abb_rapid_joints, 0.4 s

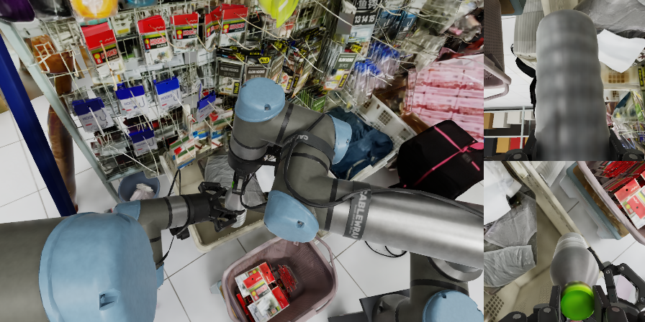R joints -29 -96 -99 -73 90 170, 375 14 612, 0 1 -100, -94 33 1, 32. L joints -91 -108 -148 12 30 -121, 372 15 508, 22 -86 -47, 97 25 0, 60. Camera 65 124 1239, 51 -17 -84, -17 -98 9
T_ROB_R: MoveAbsJ [-29.0,-96.5,-98.8,-73.1,89.6,170.4], vmax, fine, tool0;
T_ROB_R: g_MoveTo 32.4;
T_ROB_L: MoveAbsJ [-90.9,-107.5,-147.6,12.0,30.2,-121.0], vmax, fine, tool0;
T_ROB_L: g_MoveTo 59.6;

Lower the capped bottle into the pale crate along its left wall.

T_ROB_R: g_MoveTo 0.0;
T_ROB_L: g_MoveTo 87.6;
